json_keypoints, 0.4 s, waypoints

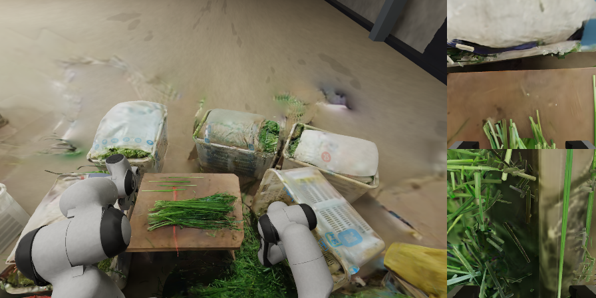R 409 -318 126, -13 -24 -96, 37 -91 18, 60. L 520 460 556, -1 0 -100, 100 0 -1, 60. Camera -57 28 1495, 70 -1 -71, 1 -100 2
{"right": {"points": [425.1, -289.6, 241.1, 394.5, -281.7, 118.6, 424.2, -355.0, 132.8]}, "left": {"points": [520.4, 460.6, 675.5, 559.5, 460.5, 555.3, 479.9, 460.5, 555.8]}}

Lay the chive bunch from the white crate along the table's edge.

{"right": {"points": [513.5, -418.8, 213.0, 479.2, -411.0, 91.4, 506.5, -485.7, 105.8]}, "left": {"points": [520.4, 460.6, 675.4, 559.8, 460.6, 555.2, 479.5, 460.5, 555.7]}}
